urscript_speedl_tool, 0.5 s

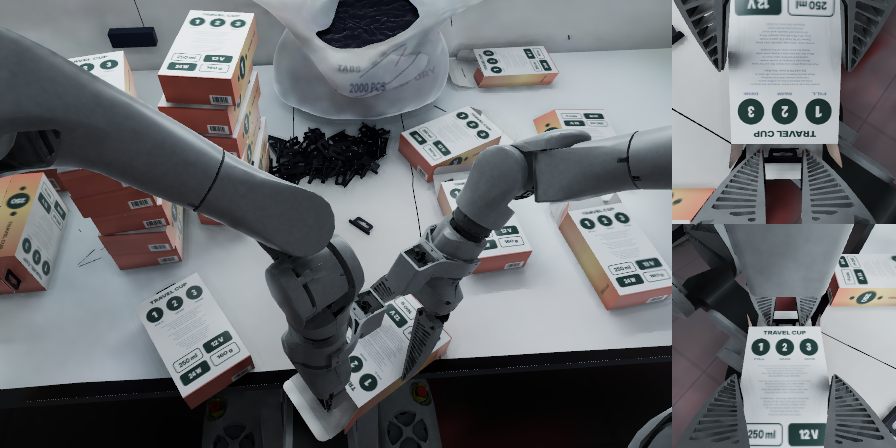R 72 745 331, -44 84 -32, -58 0 81, 117. L -23 768 264, -1 100 0, 59 1 -81, 49. Camera 804, 0 79 61, 100 0 0

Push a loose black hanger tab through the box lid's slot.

speedl(in_tool([-0.001, 0.000, 0.001, 0.00, 0.00, 0.00]), a=5) # right
rq_move(13) # right
speedl(in_tool([0.007, 0.000, 0.013, -0.01, -0.01, 0.01]), a=5) # left
rq_move(162) # left
